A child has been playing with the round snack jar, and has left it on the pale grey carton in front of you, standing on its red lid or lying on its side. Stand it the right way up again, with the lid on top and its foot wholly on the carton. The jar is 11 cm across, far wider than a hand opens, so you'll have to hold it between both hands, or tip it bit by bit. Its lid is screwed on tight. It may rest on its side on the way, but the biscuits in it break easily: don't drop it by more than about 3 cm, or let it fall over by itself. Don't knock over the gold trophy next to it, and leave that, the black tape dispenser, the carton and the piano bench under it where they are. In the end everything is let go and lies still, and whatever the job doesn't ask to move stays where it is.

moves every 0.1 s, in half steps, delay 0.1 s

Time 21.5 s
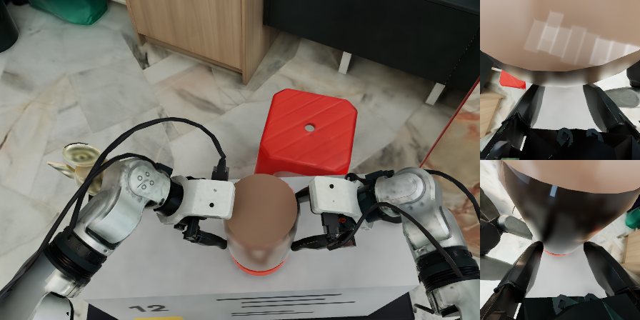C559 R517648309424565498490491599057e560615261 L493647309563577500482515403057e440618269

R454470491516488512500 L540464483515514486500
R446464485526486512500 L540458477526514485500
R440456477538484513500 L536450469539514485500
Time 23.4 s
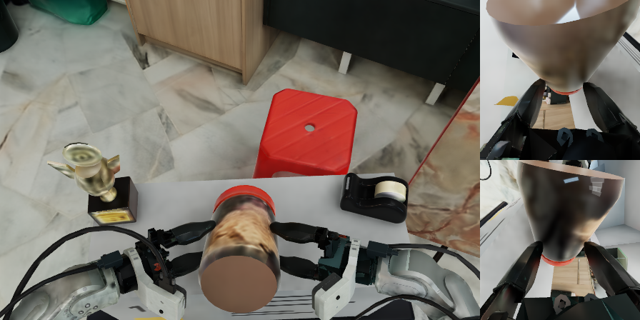C559 R509643300408526530486408537058e567628246 L486644300585529545484594469057e422628242

R467496475543464520500 L531484463541542476500
R468496479540466517500 L529486465540542477500
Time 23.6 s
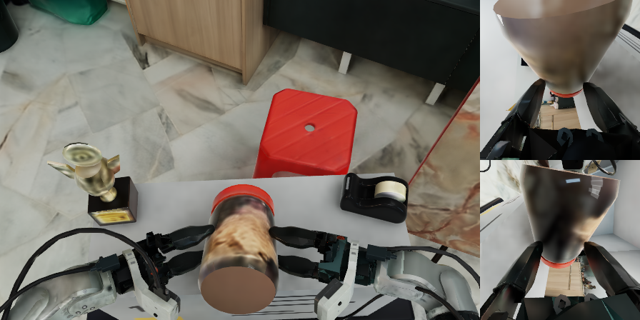C559 R509645300406520527486404524058e563631249 L485646300588522541484597481057e423630243

R469498481537466518500 L530488467538544479500
R468502483536466515500 L530490467536544482500
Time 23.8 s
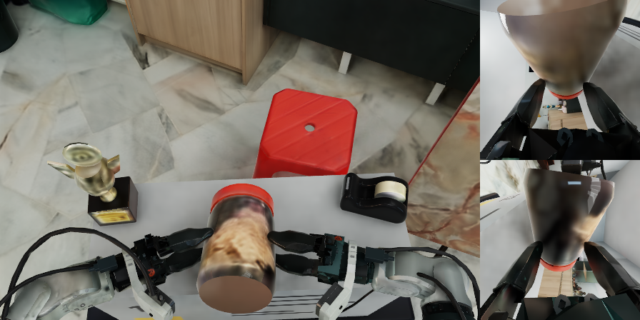C559 R508646299404515523488401512058e559631253 L485647300591517538484599494057e425631245

R468504486539466512500 L531494466535544484500
R465494486542466511500 L530484467534544488500
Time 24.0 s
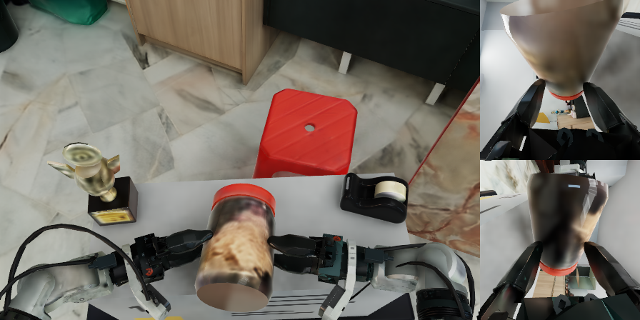C559 R508648298402512517488401501058e557629256 L485648300594513531484598507057e427632248

R464480485543466513500 L529472472536542489500
R464466485543466510500 L528458476534540491500
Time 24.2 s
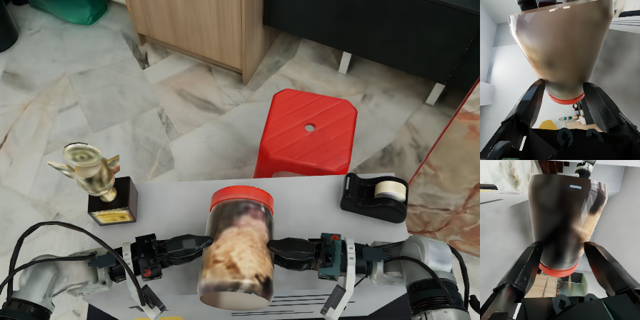C559 R508648298401510512489401489058e557627258 L485648300597512523483597519058e429632251

R465460486542466507500 L530454477534538491500
R465456486542466507500 L530448480536536492500
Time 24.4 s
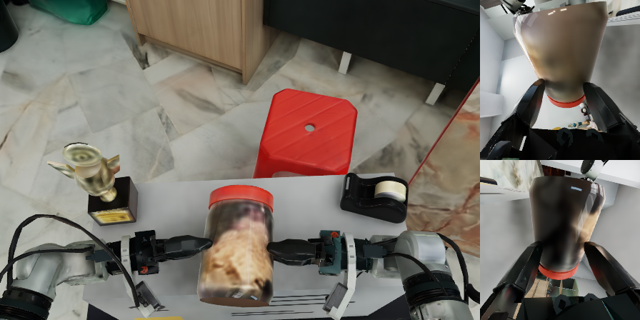C559 R508646298401511507488404476058e557624259 L485646299598513516483594530058e429630254

R464456485541468509500 L529446482538536493500
R464456485544468508500 L530448483540534493500
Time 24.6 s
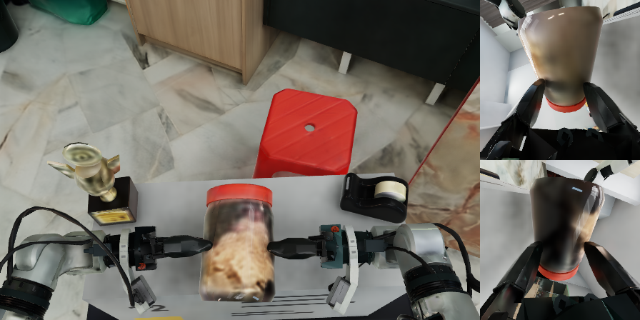C559 R508644298401512503488407465058e557622260 L485644299598515509482589541058e430628256

R464456488545470507500 L529448485542532494500
R464456488546470505500 L531450486542530494500
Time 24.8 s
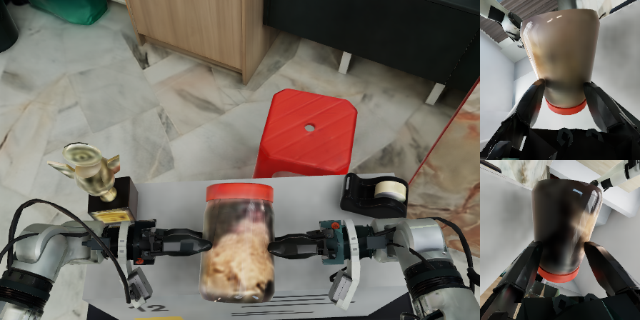C559 R508643299401514500488412453058e557620261 L485642300598517506482584552058e430625257

R464456488548472506500 L532452484544530495500
R464460488550474507500 L533456483545526494500
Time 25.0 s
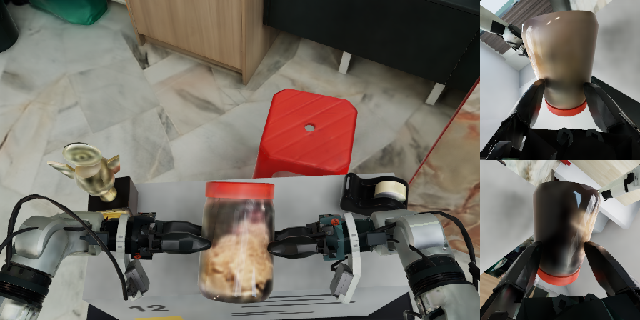C559 R508641299401516498488419443058e558619261 L485640300598521503482576562058e430624258

R461462488551476509500 L533458483545522494500e495478504
R463464489551480509500 L533462483547518491500e491480498
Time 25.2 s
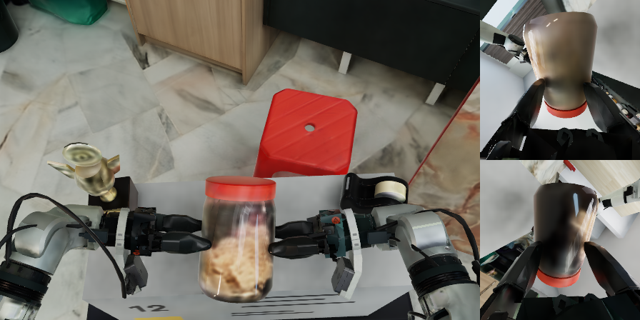C559 R508640299402518497488428432058e559618261 L485639301597524503481567572058e429622258

R463466489552482511500e508488499 L535464484547516488500
R463470489552484514500e506490499 L538470483548516483500
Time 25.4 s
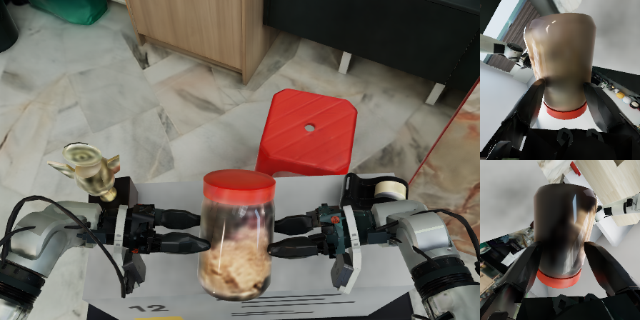C559 R508640300402520499488438422057e561617260 L485638301597525505481556581058e428621257

R460472490551484516500 L534472485549516485500
R459476491551484516500 L534478485551516486500
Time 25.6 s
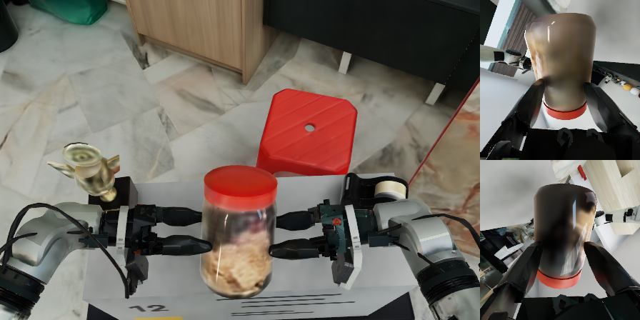C559 R508641300402521502488449415057e562617259 L485639301597524508481545587057e427621256

R459478491552484517500 L534478485551516486500e498500499
R459484491554482515500 L535484487550514487500e502500501
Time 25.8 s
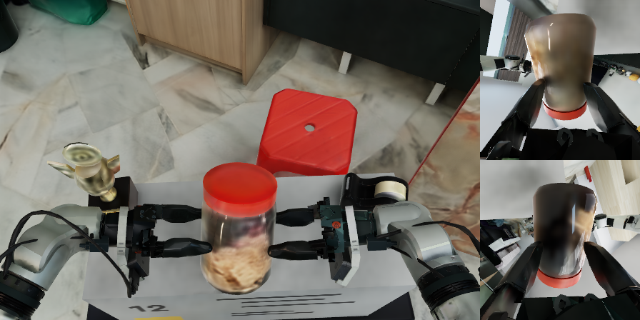C559 R508641301402519505488460409057e562618258 L485640302596524511481532593057e426621255

R457488490552482514500e484508511 L536488485548514486500
R460484487539482512500e485498514 L536486482534516485500
